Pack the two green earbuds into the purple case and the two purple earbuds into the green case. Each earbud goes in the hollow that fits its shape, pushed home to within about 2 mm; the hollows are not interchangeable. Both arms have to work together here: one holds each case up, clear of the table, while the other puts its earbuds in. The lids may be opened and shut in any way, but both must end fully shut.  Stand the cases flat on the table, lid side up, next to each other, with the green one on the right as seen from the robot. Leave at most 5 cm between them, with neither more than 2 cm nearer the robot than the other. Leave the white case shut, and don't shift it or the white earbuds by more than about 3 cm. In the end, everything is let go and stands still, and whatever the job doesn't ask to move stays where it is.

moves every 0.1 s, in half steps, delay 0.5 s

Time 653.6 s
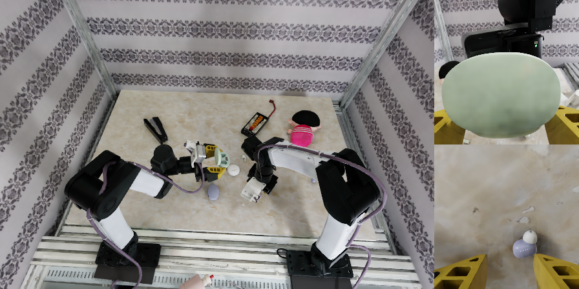C555 R541706340503600494419506558035 L506662347599496513514502401058

R485508515506498504500
R485504517508498506500
R485500517508498506500
R485500517508498506500
R487500515508498504500
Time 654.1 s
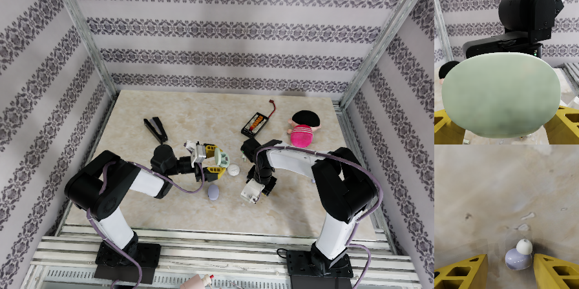C555 R540709340503600494418506557035 L506662347599496513514502401058

R487500513506498504500
R490500508
R494500506
R498500504
hold
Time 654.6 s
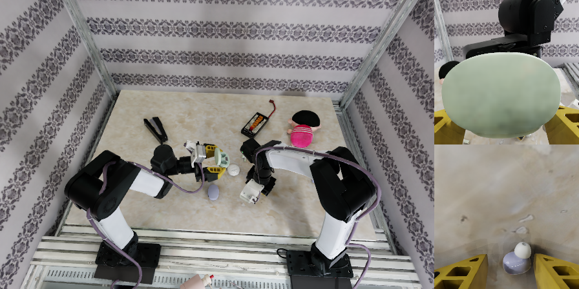C555 R540710341503600495418505557035 L506662347599496513514502401058

hold
hold
R504498498500500500495
R506498496500500500495
R506498496500500500495
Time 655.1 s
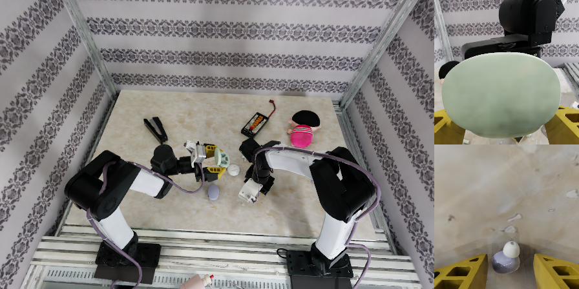C555 R538710342501600497418502557035 L506662347599496513514502401058

R506498496500500500495
R506498496500500500495
R506498496500500500495
R504496498500500500495
R502494500502500502495
R500494502502500502495
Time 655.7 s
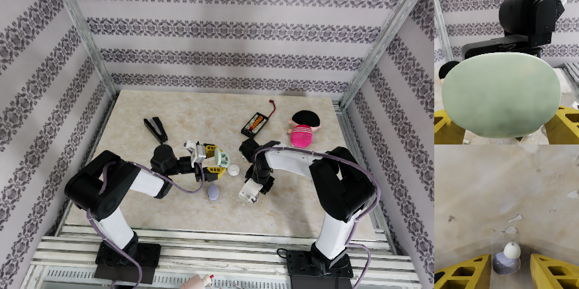C555 R538710342501600497418503557029 L506662347599496513514502401058

R500494502502500502495
R500494502502500502495
R500494502502500502495
R498494502502500500508
R498494502
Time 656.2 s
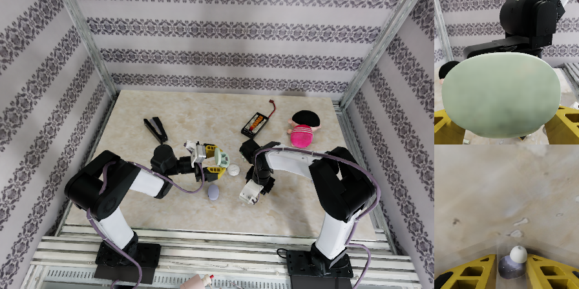C555 R539711341502600496417504556020 L506662347599496513514502401058

R498496502
R500496504
R500496502
hold
hold
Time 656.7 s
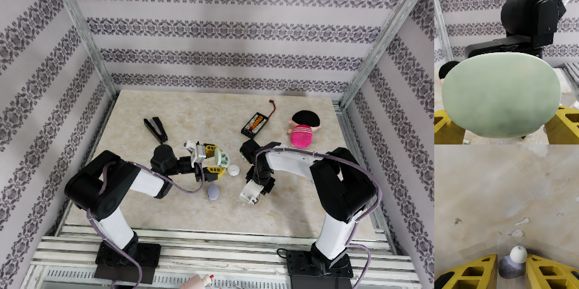C555 R539710341502600497417503556020 L506662347599496513514502401058

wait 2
R500488502
R498476502
R498458502500504500500
R500444500500508500500
R502456498498532500500
R504474494496554498500
R506492490492584496500
R504498492492606498500
R502500496494620498500
R500502498496626498500
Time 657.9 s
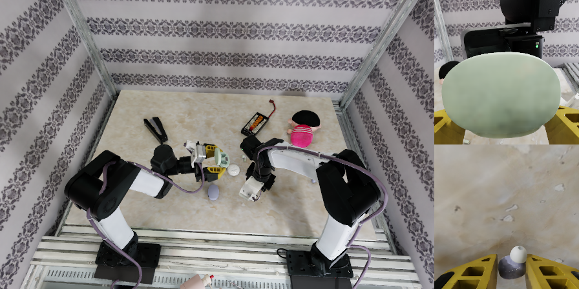C555 R538704342500600500418500557020 L506662347599496513514502401058

R498502498496630498500
R498504500496632498500
R498512502496610498500
R498522502496588498500
R498536502496556498500
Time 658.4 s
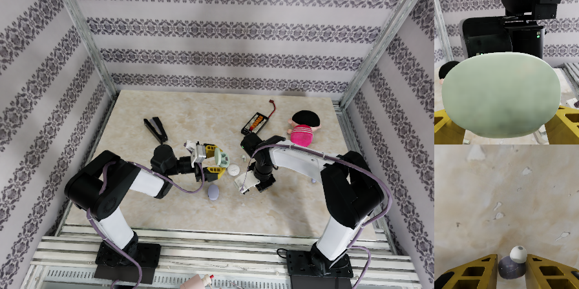C555 R539702342499600499463501593020 L506662347599496513514502401058

R498548502496534498500
R500554500496520498500
R502558498496512498500
R502548498496508498500
R498538500496506498500
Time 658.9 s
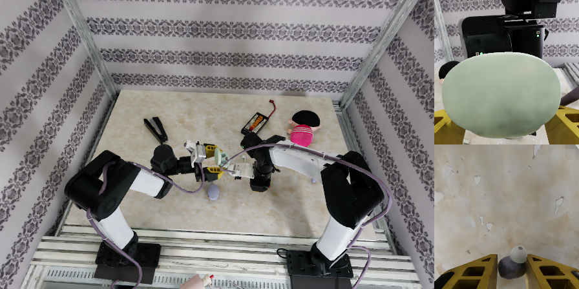C555 R539702342499600499519501598020 L506662347599496513514502401058

R498532500496506498500
R500532498496506496500
R500530498494504496500
R502530498494504496500
R502526498496504498500
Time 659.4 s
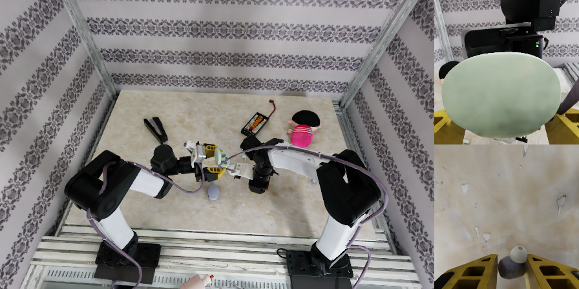C555 R539705342498600500528501596020 L506662347599496513514502401058

R498512500
R498504500
R500502498
R502502496
R502502496
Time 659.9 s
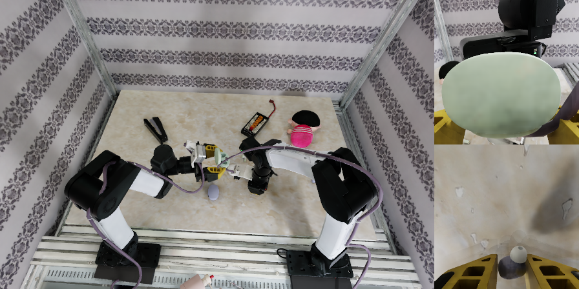C555 R539709342500600498530502595020 L506662347599496513514502401058

R502502496
hold
hold
hold
hold
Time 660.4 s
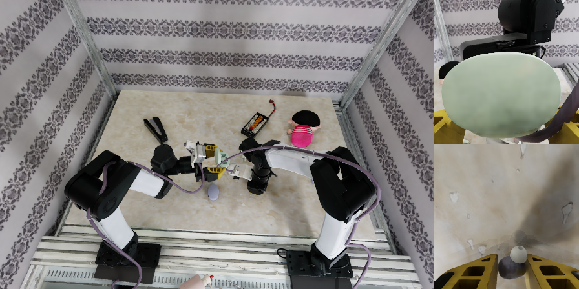C555 R539709342499600498531502595020 L506662347599496513514502401058

R500500500500500500515
R500498500500500500515
R500496500500500500509
R500494500
R500480500
R500468500
R504456500503496512500
R506442502505494524500
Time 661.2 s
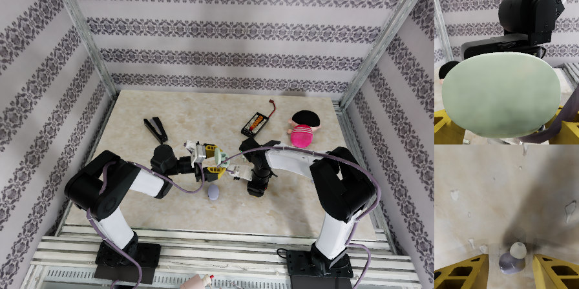C555 R539709342499600498531502595034 L506662347599496513514502401058

R512434501515488557500
R518434497520480585500
R510452498525474597500
R488462511531468601500
R471474517532466593500
R469476519534468583500
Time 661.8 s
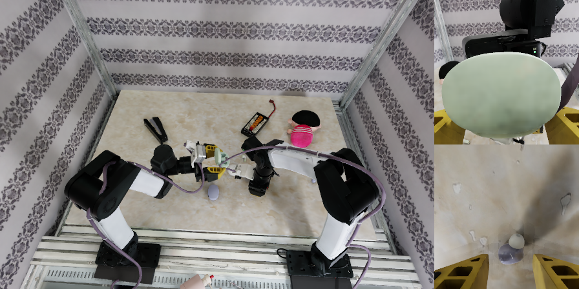C555 R540707342495600499531503595034 L506662347599496513514502401058

R469474521535472572500
R473482517531474563500
R478488511527478555500
R482488511526480551500
R484484509524484545500
